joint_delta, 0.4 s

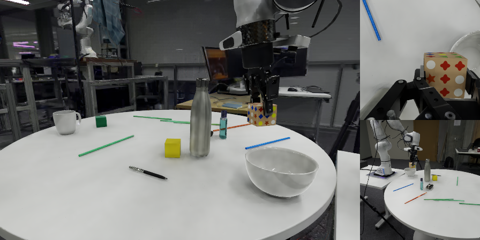R joints 9 -18 -1 -156 -8 130 -32, 347 26 177, -12 -14 -98, -71 70 -1, 54. Camera 196 605 285, 57 -78 -24, -81 -59 0

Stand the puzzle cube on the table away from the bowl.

R469564462591487468444460
